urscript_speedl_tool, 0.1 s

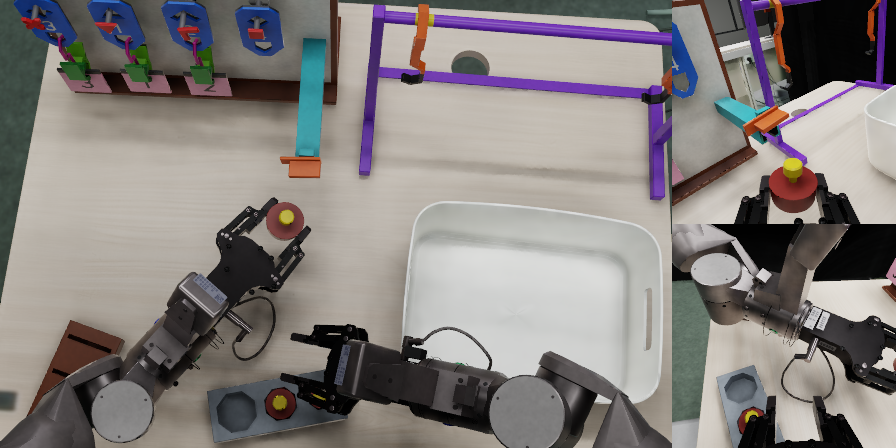R -38 876 112, -85 47 24, 24 -7 97, 34. L -57 882 263, 64 7 77, 75 16 -64, 41. Camera 975, 0 96 28, 100 0 0

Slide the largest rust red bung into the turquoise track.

speedl(in_tool([-0.078, -0.075, 0.006, 0.30, -0.05, 0.01]), a=5) # right
rq_move(131) # right
speedl(in_tool([0.017, 0.026, 0.025, 0.31, 0.20, -0.21]), a=5) # left
rq_move(146) # left
